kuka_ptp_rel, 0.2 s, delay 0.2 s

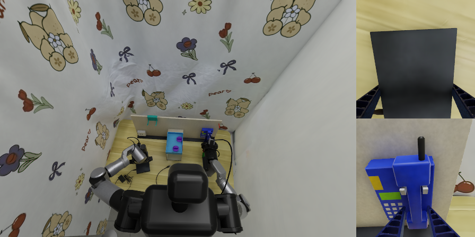R joints -13 -29 26 -99 36 34 -19, 538 -233 139, 97 -2 -24, -3 -100 -3, 34. L joints -39 60 -50 -99 54 72 31, 362 280 24, 16 4 -99, 20 -98 -1, 102. Camera -82 22 1413, 52 -1 -85, 2 -100 2

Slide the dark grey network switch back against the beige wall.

R: GRIP(33.8)
L: PTP_REL {A1 -2.48, A2 -0.84, A3 -1.03, A4 4.25, A5 2.78, A6 -1.24, A7 11.03}
L: GRIP(89.5)
